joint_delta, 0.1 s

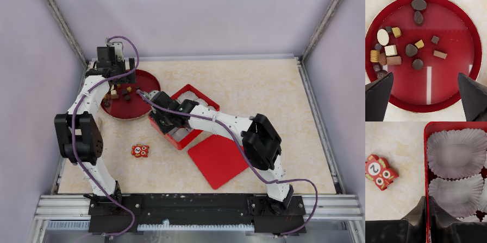R joints 57 119 101 -34 4 14, 285 132 115, 37 48 -80, 68 -72 -12, 3. L joints -1 104 89 -26 0 -1, 500 302 173, 73 -1 -68, 0 -100 1, 88. Camera -158 16 959, 49 3 -87, 1 -100 -3

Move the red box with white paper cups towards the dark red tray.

R519511543504555531497 L501504510509504504501
